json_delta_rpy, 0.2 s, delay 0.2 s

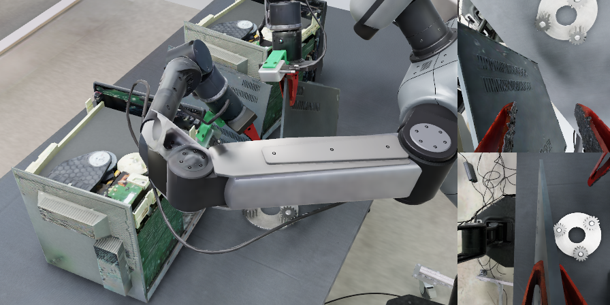R 274 72 355, -26 35 -90, 96 -2 -29, 4. L 328 139 293, -37 -34 -86, 85 -50 -17, 42. Camera -18 904 1015, 34 -65 -68, -89 -46 0

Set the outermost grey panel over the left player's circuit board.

{"right": {"position": {"x": 5.3, "y": -5.8, "z": -8.6}, "rotation": {"roll": -0.2, "pitch": 1.3, "yaw": -4.0}, "grip": 0.00}, "left": {"position": {"x": 0.3, "y": -3.2, "z": 4.6}, "rotation": {"roll": 0.1, "pitch": 2.8, "yaw": 2.9}}}
